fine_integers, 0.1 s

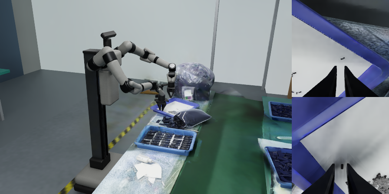R 374 132 21, -1 -1 -100, 82 57 -1, 17. L 403 323 76, 0 1 -100, -17 99 1, 11. Camera 906 -1720 836, -32 88 -34, 94 34 0
37383,13187,2075,-14523,-27828,165,1735,40294,32344,7637,-2713,31289,80,1058

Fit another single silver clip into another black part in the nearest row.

37484,13201,1776,-14517,-27781,85,1870,40471,32210,7751,-2701,31340,66,1184
